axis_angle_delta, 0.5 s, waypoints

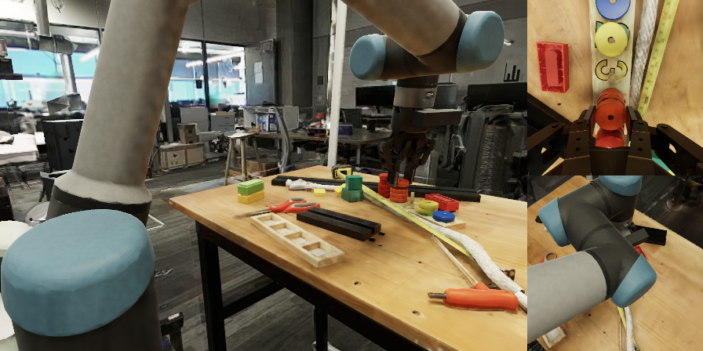R 629 22 71, 6 12 -99, -93 37 -1, 33. Camera -40 -308 244, 62 75 -23, 77 -64 -3

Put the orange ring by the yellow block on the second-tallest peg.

position: -0.1 0.1 -0.3; rotation: -0.11 0.99 0.01 0.4; gripper: 2.2
